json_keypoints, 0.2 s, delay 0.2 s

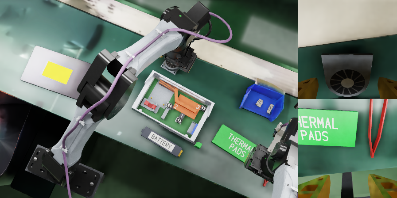R 218 -257 103, 0 0 -100, -10 -99 0, 39. L 429 71 32, 1 -1 -100, -14 -99 1, 65. Camera 57 -7 1064, 22 9 -97, 39 -92 0
{"right": {"points": [218.2, -257.0, 223.0, 221.0, -227.6, 103.0, 214.8, -286.4, 103.0]}, "left": {"points": [427.2, 72.4, 151.6, 422.8, 29.5, 31.9, 434.6, 113.3, 31.4]}}

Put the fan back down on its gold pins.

{"right": {"points": [218.2, -257.0, 223.0, 221.0, -227.4, 103.0, 214.8, -286.6, 103.0]}, "left": {"points": [428.1, 71.9, 146.2, 422.1, 29.1, 26.5, 433.9, 113.4, 26.0]}}
